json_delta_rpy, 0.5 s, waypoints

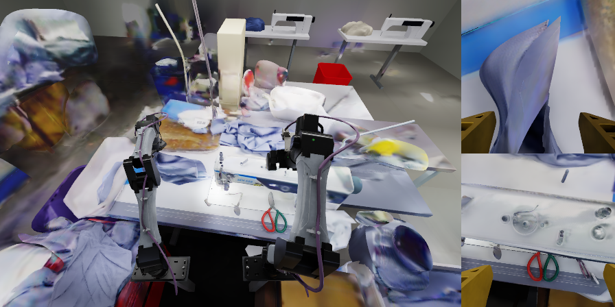R 274 -256 319, 47 -1 -88, 1 -100 1, 93. L 531 358 87, 17 29 -94, 87 -49 1, 69. Camera -126 -52 828, 66 -1 -75, -1 -100 1

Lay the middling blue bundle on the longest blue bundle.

{"right": {"position": {"x": 0.0, "y": 0.0, "z": 0.1}}, "left": {"position": {"x": -7.9, "y": -11.6, "z": -24.0}, "rotation": {"roll": -3.9, "pitch": 3.9, "yaw": -1.5}, "grip": 0.31}}
